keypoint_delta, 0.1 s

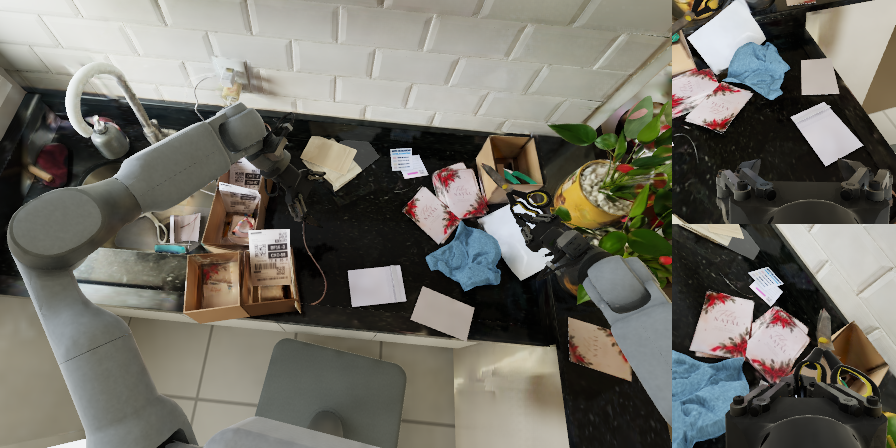R 445 839 373, -16 68 72, 63 -49 60, 9. L -19 819 377, 62 74 -26, -39 0 -92, 88. Camera 1198, 0 92 39, 100 0 0

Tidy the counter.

R528479544539506502527512491 L500500500498500496502500504
